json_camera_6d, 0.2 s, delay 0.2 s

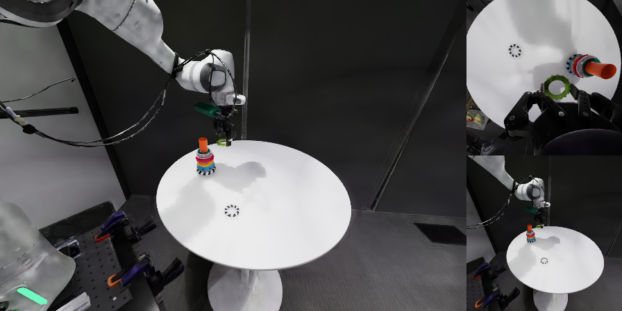R -41 -60 776, 0 87 49, -61 -39 69, 66. Camera 544, 0 -87 -49
{"arm": {"position": [-0.041, -0.060, 0.776], "rotation": [-0.793, 0.295, -0.533, -0.609, -0.390, 0.690], "gripper": 0.066}}

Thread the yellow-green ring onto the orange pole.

{"arm": {"position": [-0.093, -0.094, 0.796], "rotation": [-0.791, 0.294, -0.537, -0.612, -0.392, 0.686], "gripper": 0.026}}
